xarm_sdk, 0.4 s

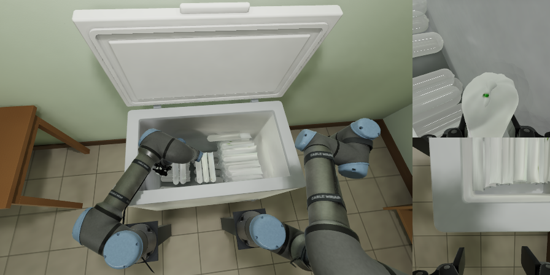R 280 -569 851, 0 0 -100, 100 0 0, 64. L 456 249 220, 0 42 -91, 38 84 39, 47. Camera 78 1 1688, 38 -9 -92, -11 -99 5
right.set_servo_cartesian([280.4, -568.8, 850.6, -179.9, -0.2, 90.0])
right.set_gripper_position(626)
left.set_servo_cartesian([456.3, 248.9, 219.6, 156.8, -9.1, 159.6])
left.set_gripper_position(453)

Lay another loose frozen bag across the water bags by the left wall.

right.set_servo_cartesian([280.4, -568.8, 850.5, -179.9, -0.2, 90.0])
left.set_servo_cartesian([437.4, 247.5, 198.3, 153.3, -7.0, 163.1])
left.set_gripper_position(57)
